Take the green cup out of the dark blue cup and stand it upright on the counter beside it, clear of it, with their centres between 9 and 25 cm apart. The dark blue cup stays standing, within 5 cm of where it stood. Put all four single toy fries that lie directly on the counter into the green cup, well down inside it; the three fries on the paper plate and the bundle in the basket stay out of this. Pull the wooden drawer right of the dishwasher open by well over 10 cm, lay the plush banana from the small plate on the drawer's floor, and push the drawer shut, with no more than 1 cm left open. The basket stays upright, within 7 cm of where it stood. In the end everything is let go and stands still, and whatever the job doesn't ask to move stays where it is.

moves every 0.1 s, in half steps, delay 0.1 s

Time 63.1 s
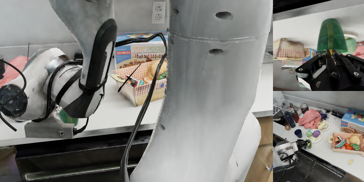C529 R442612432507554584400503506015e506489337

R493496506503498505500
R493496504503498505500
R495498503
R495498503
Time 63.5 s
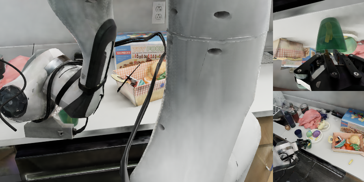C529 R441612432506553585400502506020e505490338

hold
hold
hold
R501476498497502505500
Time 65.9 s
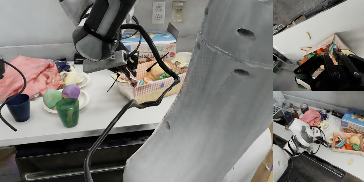C529 R498593445544583535411535528020e524486328

R573514519469506500500
R566514518472504503500
R569522520474498513500
R568528518477494522500
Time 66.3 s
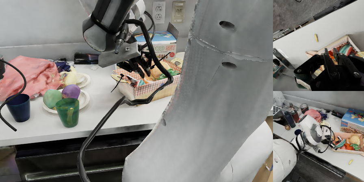C529 R510595448547585523413540527020e523486333

R565532519479492530500
R564540523482490533505
R560548524484488535505
R553552524486488534500
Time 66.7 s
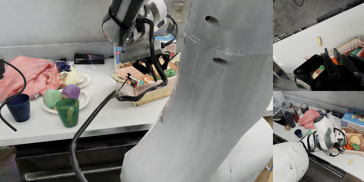C529 R522600449536592514408533522023e524487336

R551560524486488534500
R551562524486488534500
R548558527489488532500
R536542528494490524500
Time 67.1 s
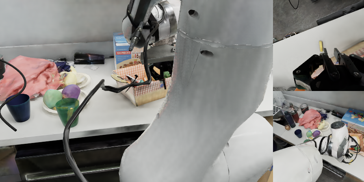C529 R531609450520598506403519516025e525488341

R530534530495492520500
R524526529496492517500
R521522528498494517500
R521518526500494515500
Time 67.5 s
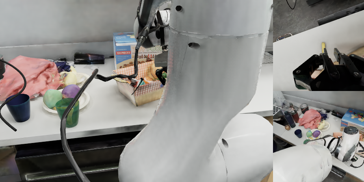C529 R536616452511599501401510513025e524490348

R518514524500494515500
R516510523501496512500
R514508521500496510500
R511506520500496510500
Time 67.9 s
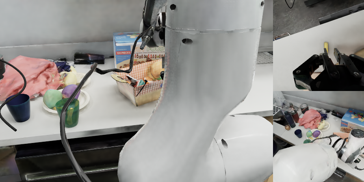C529 R540619453505600499401505512025e524492352

R511506518500496510500
R508504516500496510500
R506500515500496508500
R499496513500496506500
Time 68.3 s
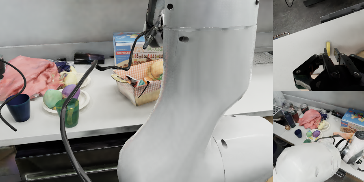C529 R542621454503600498401503511025e524493355

R495492512501496506500
R492490510501498506500
R492488508501498506500
R494488508501498506500
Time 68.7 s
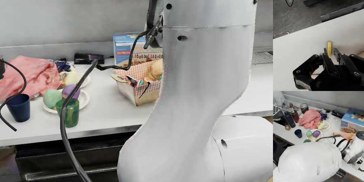C529 R542622455502600498401503510025e523494356

R496490507
R499492504
R500496500
hold
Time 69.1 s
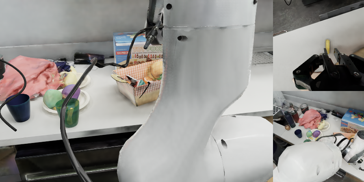C529 R541621456500600499400500509025e523494356

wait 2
R501512487
R500524475500498500500
R499536463500496500500
R500544457502494500500
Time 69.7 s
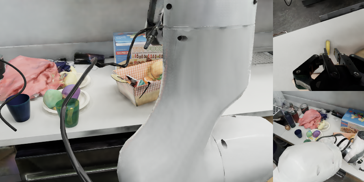C529 R541622454500600498400500509025e523494356

R499544469
R500540482
R499534494
R500530500
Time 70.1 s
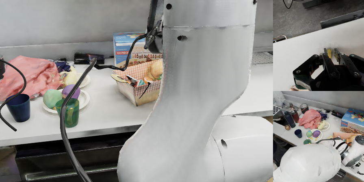C529 R541627449500600496400500507025e523494356

R499528502
R499528502
R499524502
R498520500
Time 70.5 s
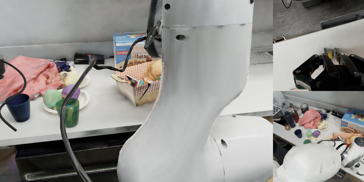C529 R541631449500600496400500507025e523495358

R499514502506500499475
R499510502506500499475
R499508502506500499477
R499508502506500499487
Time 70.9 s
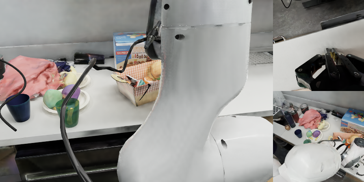C529 R541631449500600496400500507013e523495358

R499508502506500499487
R498508500504500499487
R499508496
R499508496
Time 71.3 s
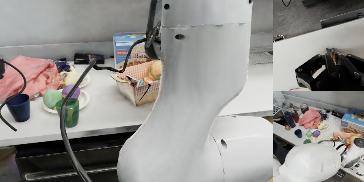C529 R541632450500600498400500507013e523495358

R499508494
R499508494
R499496496
R500486498
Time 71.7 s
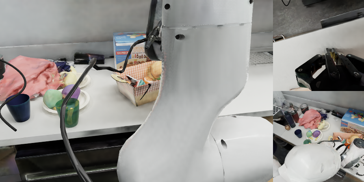C529 R541632450500600499400500507013e523495358

R497462497488500501490
R494438493480500503490
R495438495480500501490
R500444502485500500490
R504460499491500498490
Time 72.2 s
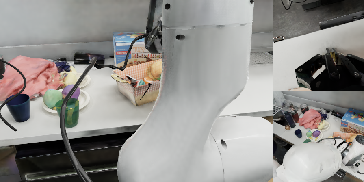C529 R540628449498600493400499506013e523495358

R507474496493502498490
R507480494493502498490
R507480494493502498490
R505482497
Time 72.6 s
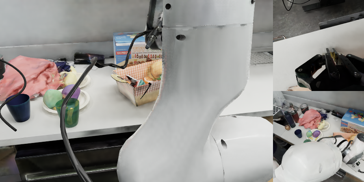C529 R540626450498600491400499505013e523494357

R504484499
R501490498
R501496498
hold
